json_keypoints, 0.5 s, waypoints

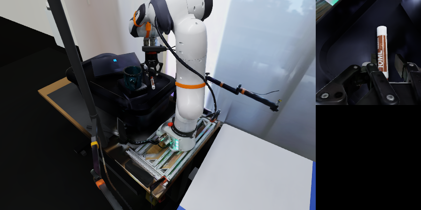R 340 -134 226, -40 41 -82, 68 74 4, 35. Camera -289 545 878, 47 -55 -69, -76 -65 0
{"arm": {"points": [388.3, -182.8, 324.0, 321.6, -154.1, 224.5, 358.8, -113.6, 226.5]}}

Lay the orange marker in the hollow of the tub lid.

{"arm": {"points": [384.5, -162.0, 476.4, 322.0, -153.4, 367.1, 374.9, -96.3, 369.1]}}
